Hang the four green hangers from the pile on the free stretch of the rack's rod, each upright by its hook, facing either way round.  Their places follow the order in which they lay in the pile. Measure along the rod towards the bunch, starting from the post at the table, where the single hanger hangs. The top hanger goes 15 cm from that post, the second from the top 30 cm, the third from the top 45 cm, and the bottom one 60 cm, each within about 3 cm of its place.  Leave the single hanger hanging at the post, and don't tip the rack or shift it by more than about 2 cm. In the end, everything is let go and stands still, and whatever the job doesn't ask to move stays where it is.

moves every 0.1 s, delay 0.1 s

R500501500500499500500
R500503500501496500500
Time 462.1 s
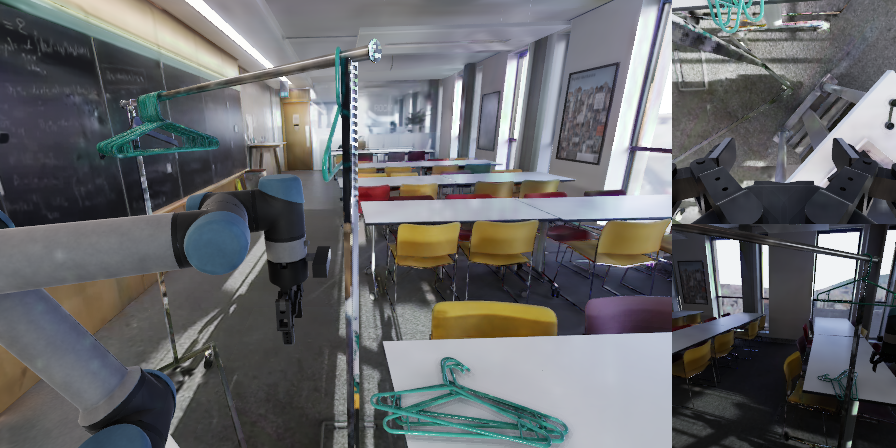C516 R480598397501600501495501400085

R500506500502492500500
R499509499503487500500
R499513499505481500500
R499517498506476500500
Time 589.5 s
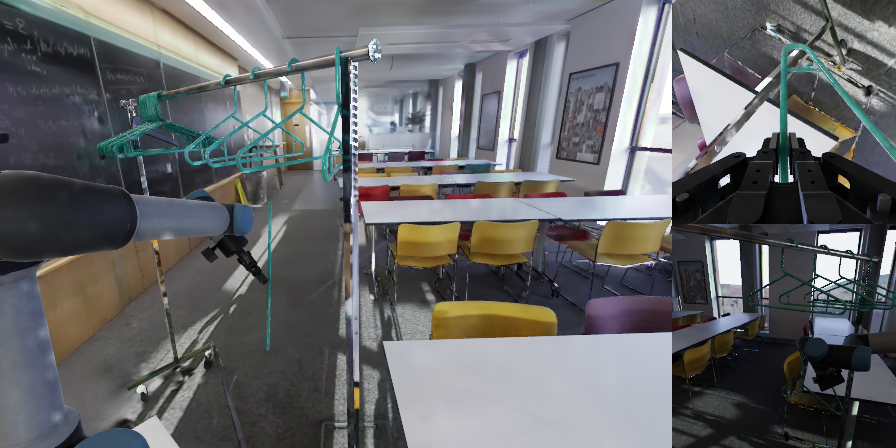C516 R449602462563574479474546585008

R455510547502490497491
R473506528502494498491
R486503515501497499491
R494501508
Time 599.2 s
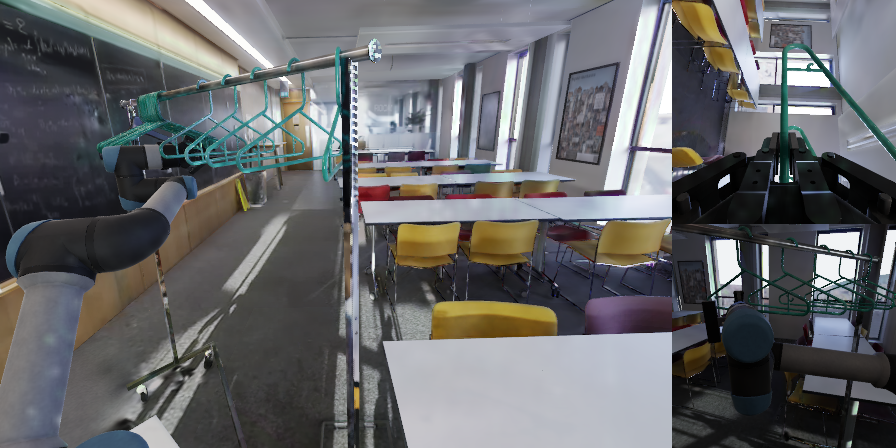C516 R399518538585501553499400504008

R497501501501500500514
R495502501500499500505
R493504502
R492505503
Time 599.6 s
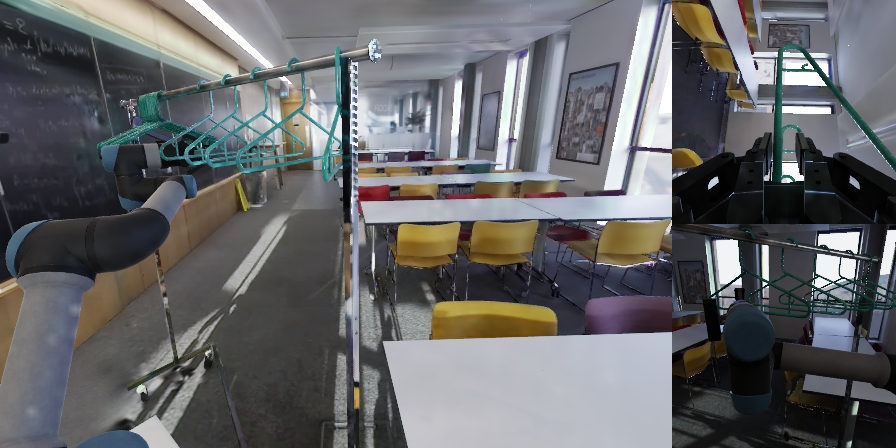C516 R399517537585501553499400503022

R492505503
R492505503
R493505503
R493505503499500500540
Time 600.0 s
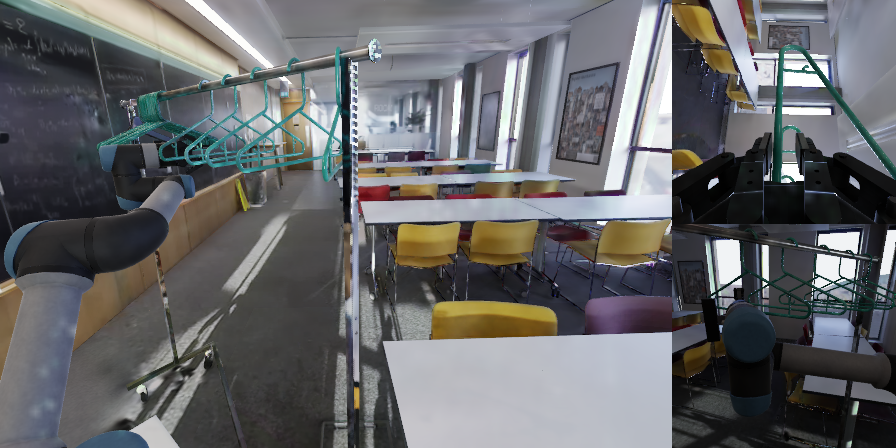C516 R397517537585501553499400503022

R494506503499500500540
R494506503499500500540
R494506503499500500540
R494506504499500500540
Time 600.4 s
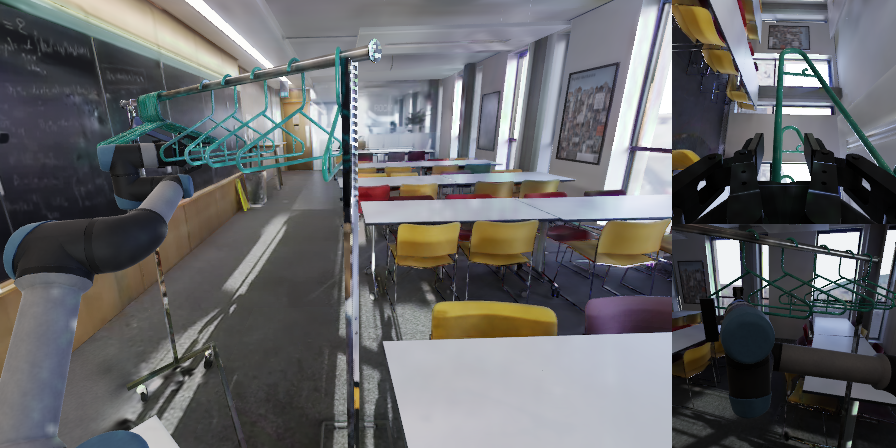C516 R396517537585501553499400503044

R494506504499500499534
R494506504499500499522
R494506504499500499521
R494506503499500500509
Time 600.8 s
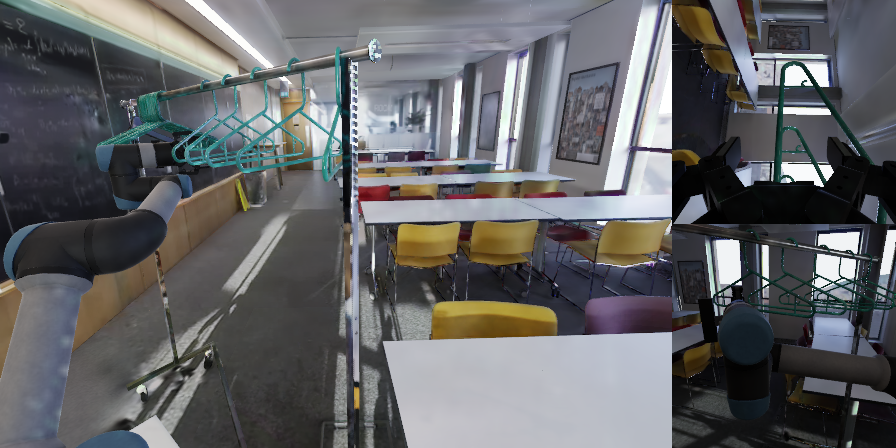C516 R395517537585501553499400503080

R494506503
R494506503
R494506503
R495506504
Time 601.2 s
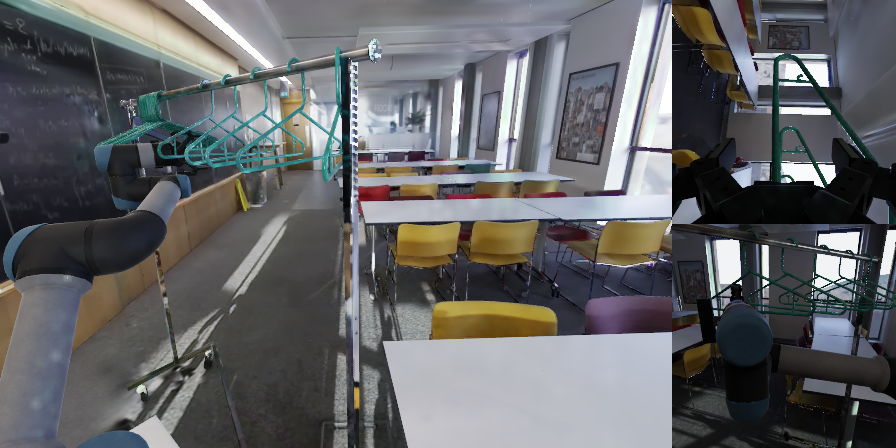C516 R394517537585501553499400503085

R496506504
R497506504
R498506504
R498506503
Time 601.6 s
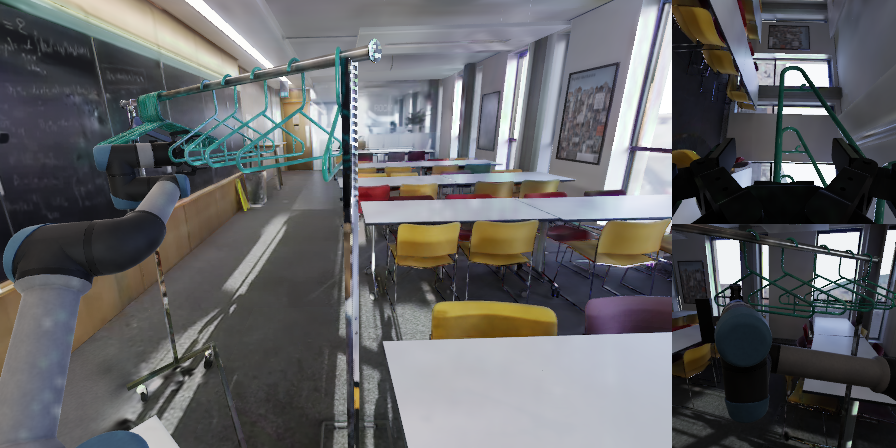C516 R394517537585501553499400503085

R499506503
R499505502
R499504502
R500502501
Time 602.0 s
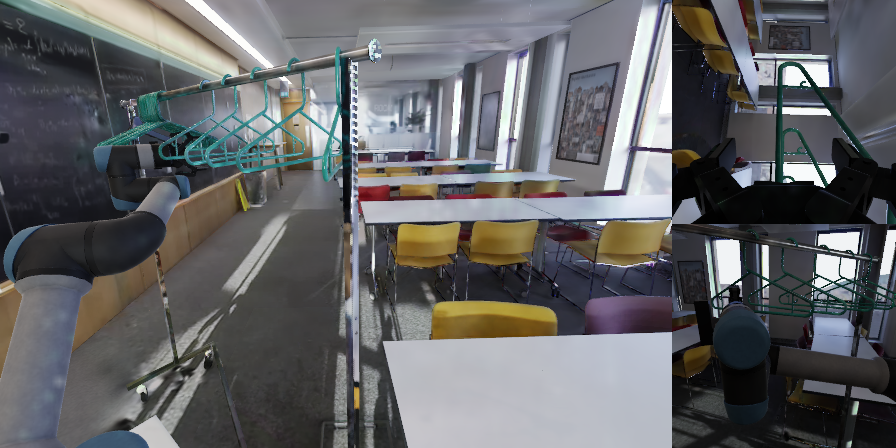C516 R393518538585501553499400503085

hold
hold
hold
hold
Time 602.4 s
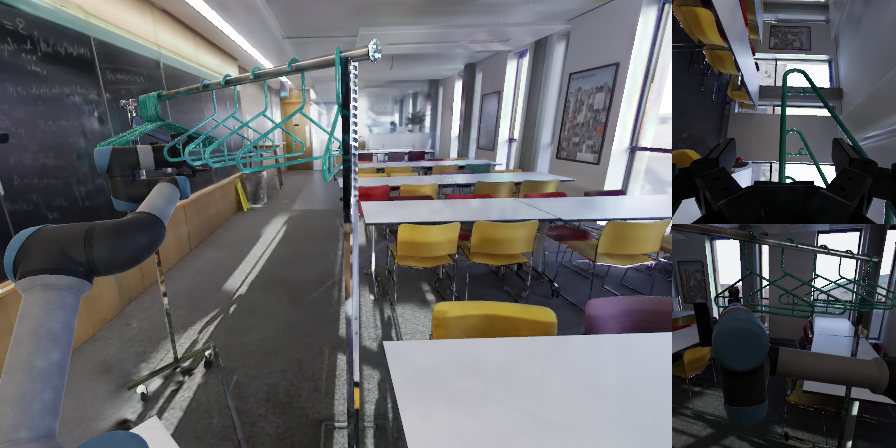C516 R393518538585501553499400504085

hold
hold
hold
hold
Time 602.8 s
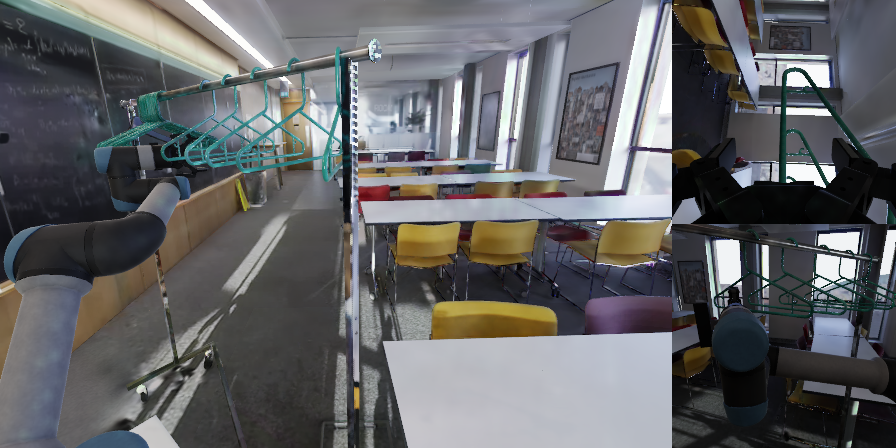C516 R393518538585501553499400504085

hold
hold
hold
hold
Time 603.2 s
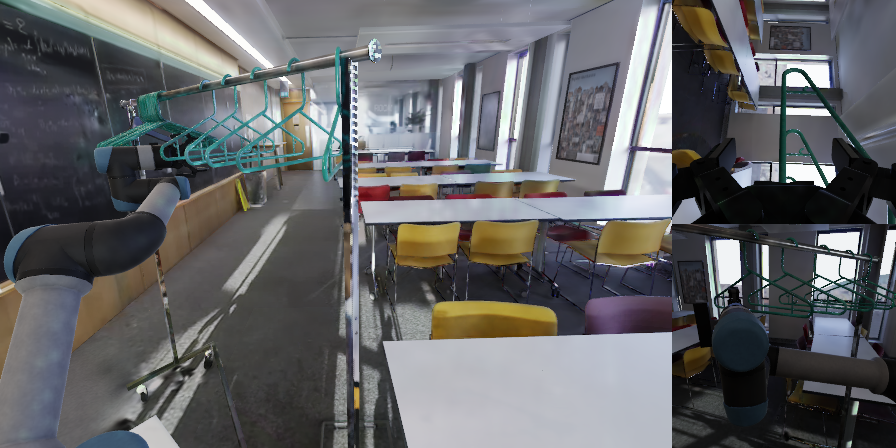C516 R393518538585501553499400504085

hold
hold
hold
hold
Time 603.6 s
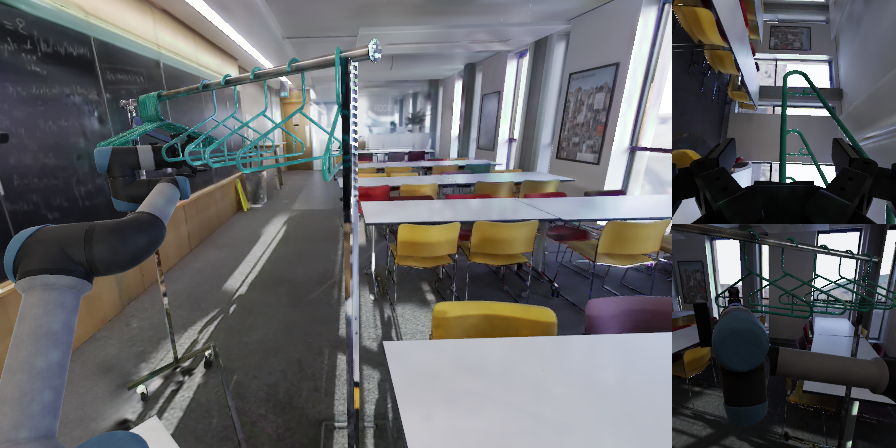C516 R393518538585501553499400504085

hold
hold
hold
hold
hold
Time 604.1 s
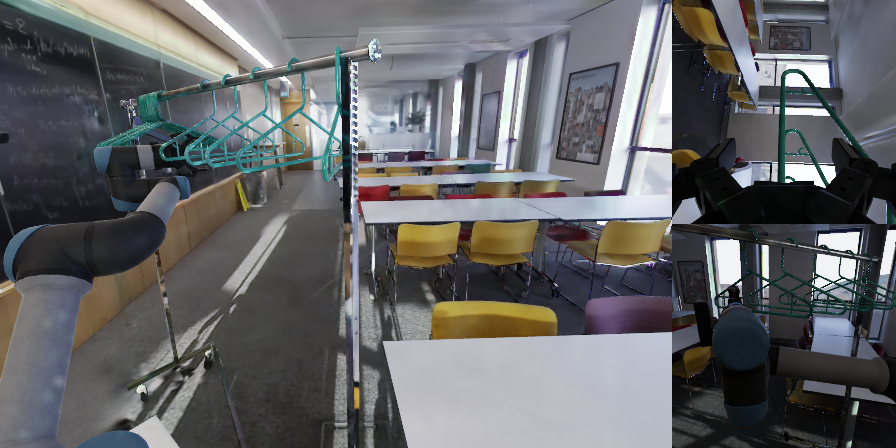C516 R393518538585501553499400503085

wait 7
R494517514498496499500
R482548537493488497500
R476565548491484496500
R478561543491485496500
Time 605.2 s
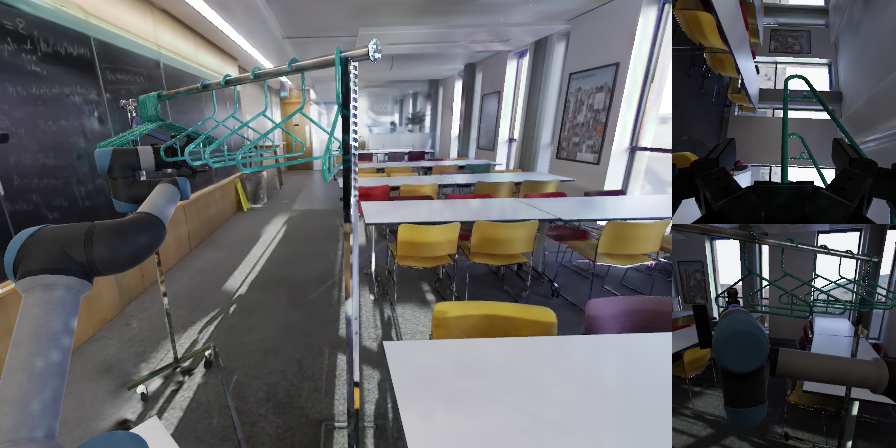C516 R392521541583501556498400505085

R484547532493489497500
R490531519496494498500
R495520511497497499500
R497514507
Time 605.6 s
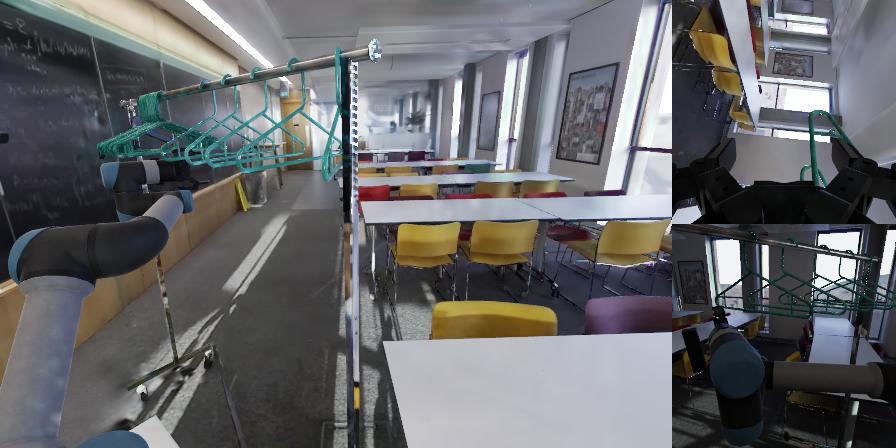C516 R388531549577502564495401510085

R498511505
R499509504
R499506503
R500503501
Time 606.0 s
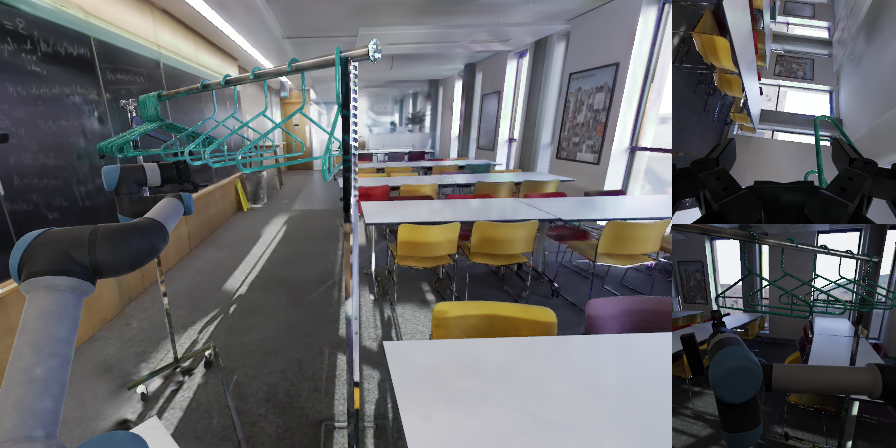C516 R387534550576503565494401511085

hold
hold
hold
R501498499
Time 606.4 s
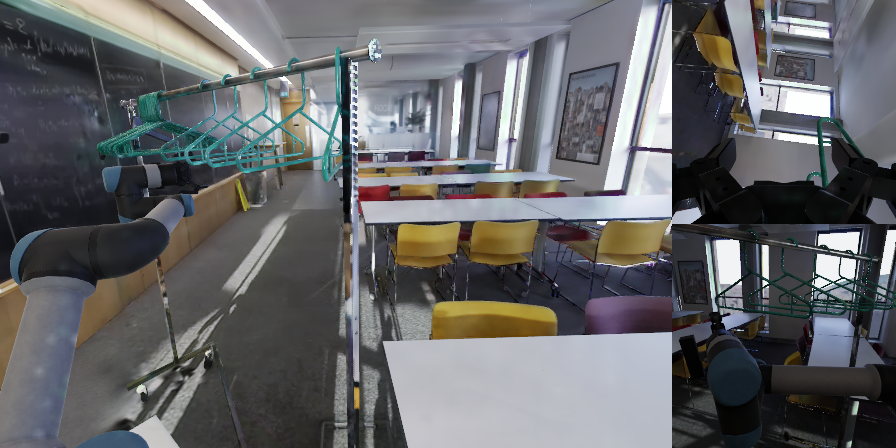C516 R387535550576503565494401512085

R501498499
R500498499
R500498499
R500498499
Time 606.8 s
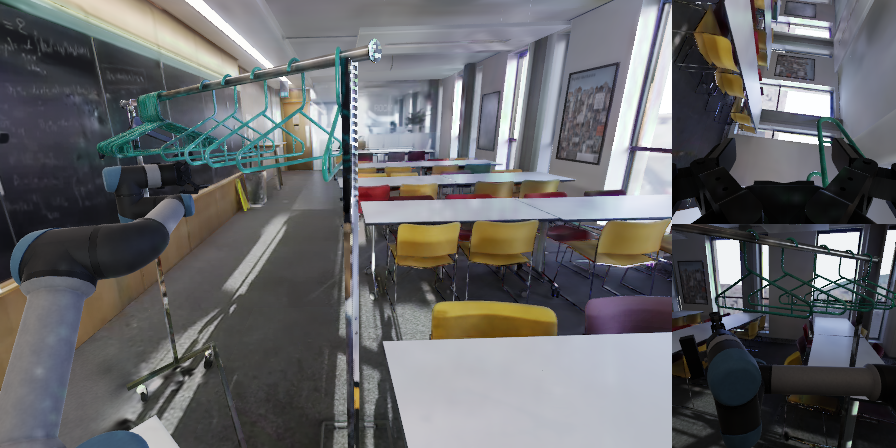C516 R387535550576503565494401512085

R500498499
hold
hold
hold
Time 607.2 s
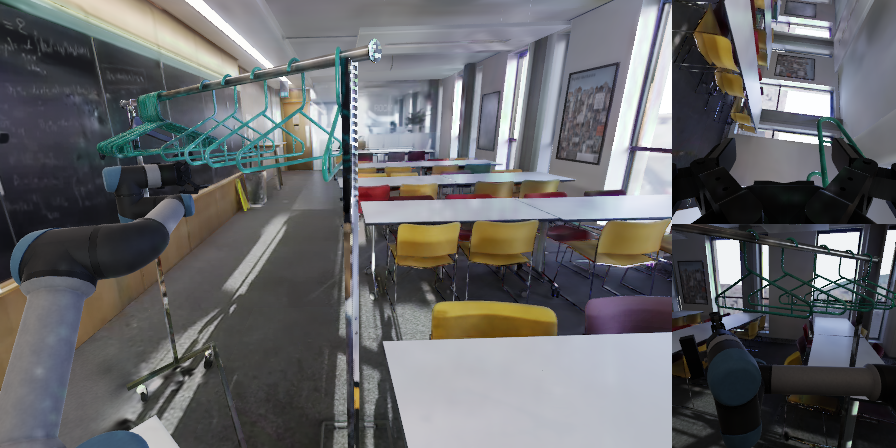C516 R387535550576503565494401512085

hold
hold
hold
hold
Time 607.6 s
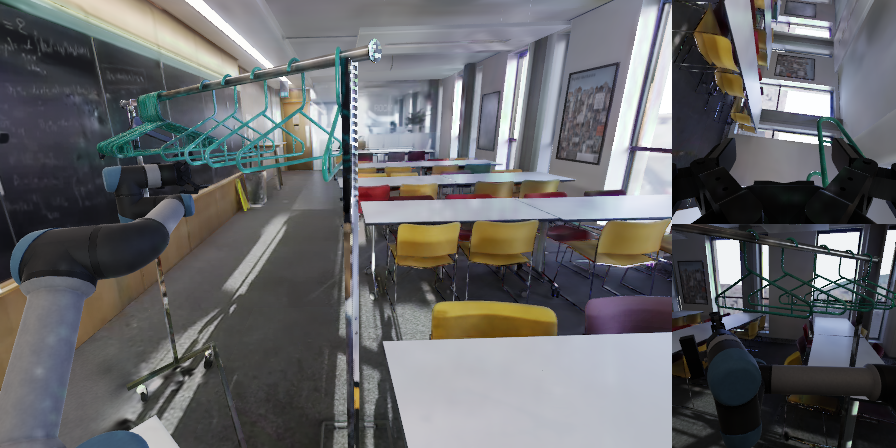C516 R387535550576503565494401512085

done
